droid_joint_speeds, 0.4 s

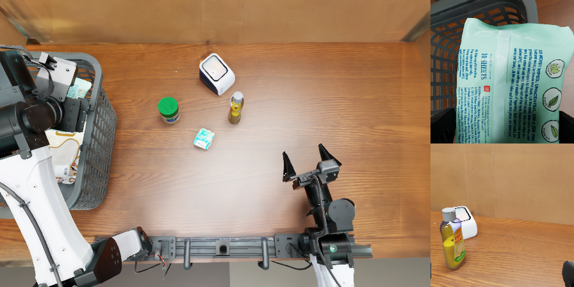R joints 3 0 0 -2 -8 -1, 242 -212 199, 98 20 0, 20 -98 1, 98. L joints 19 83 111 -81 -2 32, 305 357 373, 56 24 -80, -12 -93 -36, 71. Camera 29 34 896, 33 -1 -95, -2 -100 0

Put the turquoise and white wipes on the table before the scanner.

[0.00, 0.00, 0.00, 0.00, 0.00, 0.00, 0.00, -0.38, -0.13, -0.16, -0.03, -0.06, -0.26, 0.30]
